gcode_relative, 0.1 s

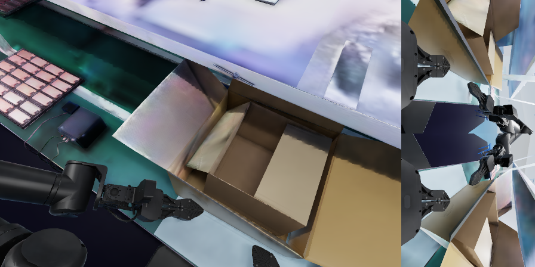R 239 -49 100, 47 71 -52, 84 -54 3, 0. L 246 146 103, 46 -75 -47, -86 -50 -3, 0. Camera 131 66 758, 46 28 -84, 52 -85 0

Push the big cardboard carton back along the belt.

G4 P0
